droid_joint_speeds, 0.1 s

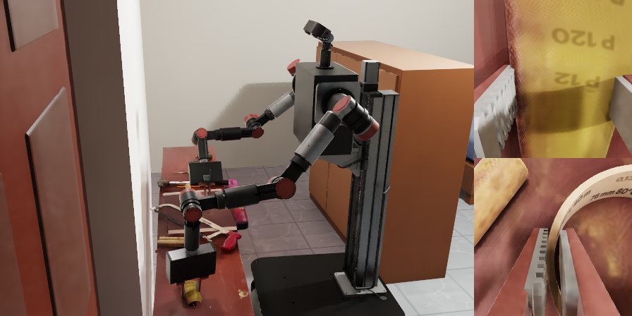R joints 142 -87 -114 -43 54 87 -83, 449 -91 22, -6 56 -83, 99 11 0, 6. L joints -133 -72 101 -41 -30 82 80, 531 533 4, 5 -16 -99, -95 -30 0, 41. Camera 514 1775 889, -9 -93 -34, -99 10 0

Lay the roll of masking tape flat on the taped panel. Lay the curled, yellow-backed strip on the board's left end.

[0.01, -0.02, -0.03, 0.01, -0.05, 0.00, 0.04, 0.61, 0.04, 0.01, -0.03, -0.08, 0.00, 0.00, -0.02, 0.05]
